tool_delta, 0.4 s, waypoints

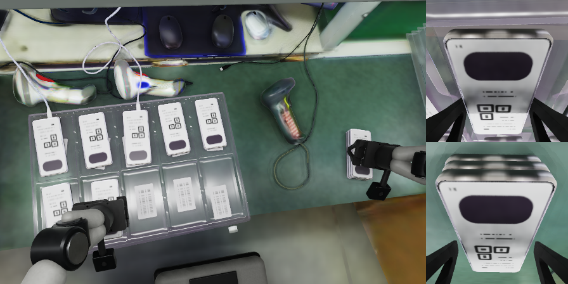R 532 735 184, 4 94 35, -99 0 10, 74. L -140 754 28, -4 96 26, -99 0 -16, 62. Camera 772, 15 96 26, 99 -15 0

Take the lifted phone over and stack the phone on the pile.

R488511451499499493502 L486489449501499506459
